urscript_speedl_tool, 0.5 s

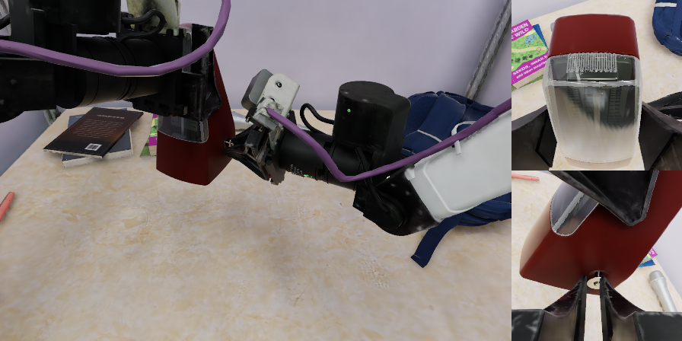R -30 271 404, -90 1 43, 37 -49 79, 12. L -85 193 417, 39 28 88, 91 1 -41, 68. Camera 464, 1 62 79, 100 -1 0

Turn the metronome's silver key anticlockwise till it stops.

speedl(in_tool([-0.007, -0.003, 0.001, -0.03, -0.01, -1.13]), a=5) # right
rq_move(255) # right
speedl(in_tool([0.001, -0.005, 0.000, 0.00, 0.00, 0.00]), a=5) # left
rq_move(178) # left
